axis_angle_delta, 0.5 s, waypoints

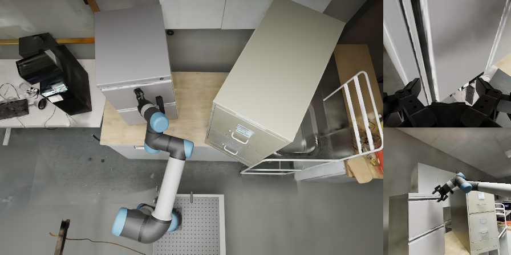R 619 135 638, 65 50 -56, -61 -8 -78, 85. Camera 120 -141 1720, 30 0 -95, 0 -100 0

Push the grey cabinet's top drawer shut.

done
